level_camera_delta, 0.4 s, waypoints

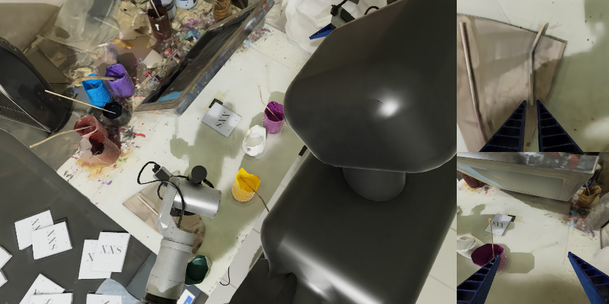R 239 718 585, -80 57 19, 24 1 97, 103. L -140 932 192, -23 95 22, 69 0 72, 17. Camera 958, 0 94 35, 100 0 0

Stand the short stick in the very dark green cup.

L500510498499500500498
